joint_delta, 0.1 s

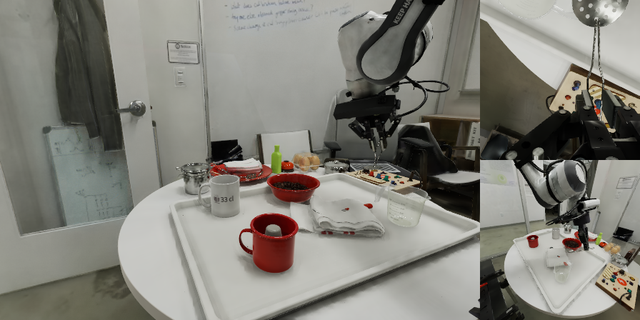R joints 17 19 -29 -125 -27 142 81, 548 -185 180, -2 -43 -90, 93 31 -17, 14. Camera 134 490 327, 85 -46 -26, -48 -88 -2

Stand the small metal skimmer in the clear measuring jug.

R596439439434344445741486
